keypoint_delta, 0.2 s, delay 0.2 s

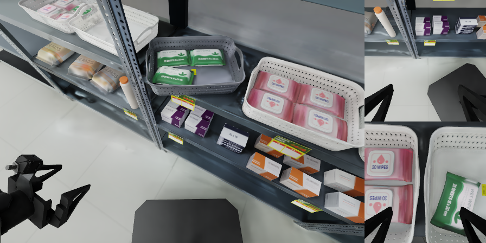R 529 353 198, 26 83 50, 89 -1 -45, 96. L -268 405 76, 33 71 62, 88 1 -48, 93. Base. Camera 466, 0 87 50, 100 0 0

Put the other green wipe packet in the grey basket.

R536501487518503503508504469 L500500500504500498496500503 B500500500
